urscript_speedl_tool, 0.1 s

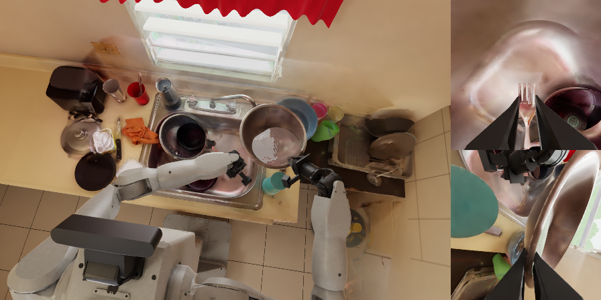R 263 935 235, -42 70 58, -35 -72 60, 9. L 44 1192 240, 2 100 -2, -76 0 -65, 25. Camera 1304, 0 96 28, 100 0 0

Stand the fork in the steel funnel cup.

speedl(in_tool([0.000, 0.000, 0.000, 0.00, 0.00, 0.00]), a=5) # right
rq_move(255) # right
speedl(in_tool([-0.007, 0.009, -0.040, 0.07, 0.03, -0.08]), a=5) # left
rq_move(255) # left
